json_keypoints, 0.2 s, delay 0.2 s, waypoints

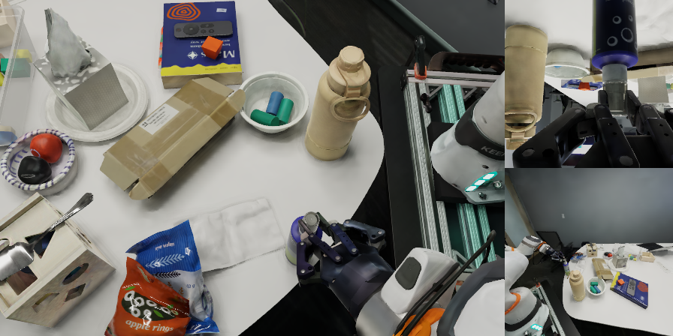R 313 210 182, 44 -73 -52, 85 52 0, 24. Camera 385 403 727, 4 -46 -89, -99 -10 0
{"arm": {"points": [259.7, 297.0, 244.6, 294.2, 198.4, 181.7, 331.6, 221.2, 181.6]}}

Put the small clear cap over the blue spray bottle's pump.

{"arm": {"points": [256.4, 301.0, 249.2, 276.6, 194.4, 185.4, 341.9, 233.9, 185.6]}}
